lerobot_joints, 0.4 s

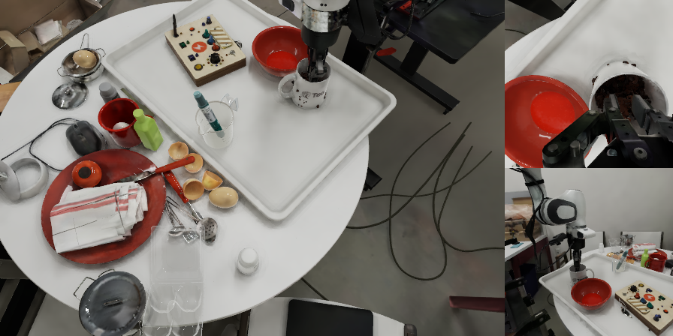R joints 20 31 -9 -138 13 163 39, 443 70 88, -9 -2 -100, 63 77 -7, 24. Camera 920 393 684, -31 -34 -89, -75 66 0
{"j1.pos": 20.4, "j2.pos": 30.8, "j3.pos": -9.2, "j4.pos": -138.3, "j5.pos": 13.1, "j6.pos": 163.1, "j7.pos": 39.3, "grip.pos": 28}

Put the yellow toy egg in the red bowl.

{"j1.pos": 20.3, "j2.pos": 30.1, "j3.pos": -9.0, "j4.pos": -138.9, "j5.pos": 13.0, "j6.pos": 163.2, "j7.pos": 39.3, "grip.pos": 28}
